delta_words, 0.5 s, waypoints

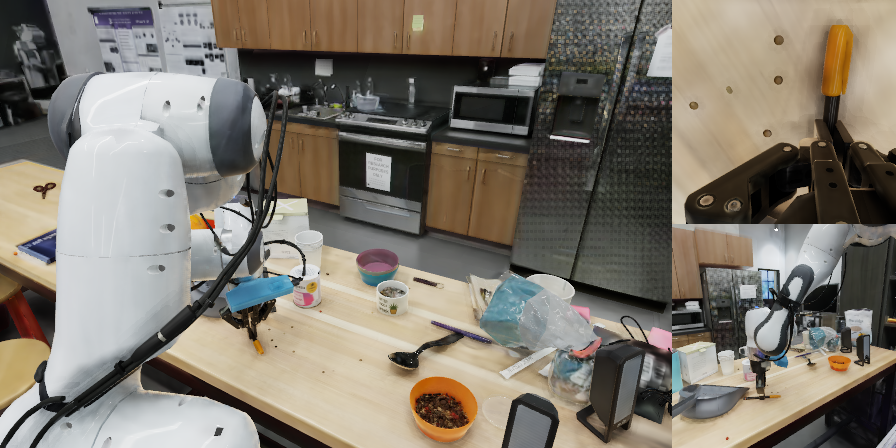R -217 666 809, 0 100 0, -88 0 -47, 9. Camera 679, -1 43 90, 100 3 0

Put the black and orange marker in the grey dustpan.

R left 1 up 59 away 6 cw 1 close 9
